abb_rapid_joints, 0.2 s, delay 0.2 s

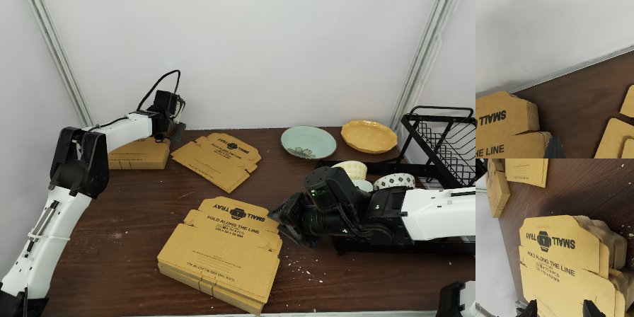R joints 57 75 38 -2 5 86, 213 -94 129, 49 60 -63, -28 -58 -76, 39. L joints -19 153 134 -22 -17 10, 663 227 69, 77 5 -63, -20 -93 -32, 0. Camera -191 -15 654, 76 1 -65, 0 -100 -2
T_ROB_R: MoveAbsJ [57.4,75.3,38.0,-2.3,4.6,86.0], vmax, fine, tool0;
T_ROB_R: g_MoveTo 39.4;
T_ROB_L: MoveAbsJ [-18.9,152.6,133.6,-22.3,-17.4,9.7], vmax, fine, tool0;
T_ROB_L: g_MoveTo 0.0;

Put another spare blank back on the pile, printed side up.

T_ROB_R: MoveAbsJ [44.8,99.2,52.2,23.0,0.8,85.8], vmax, fine, tool0;
T_ROB_R: g_MoveTo 40.5;
T_ROB_L: MoveAbsJ [-23.6,154.6,136.8,-30.3,-15.8,9.5], vmax, fine, tool0;
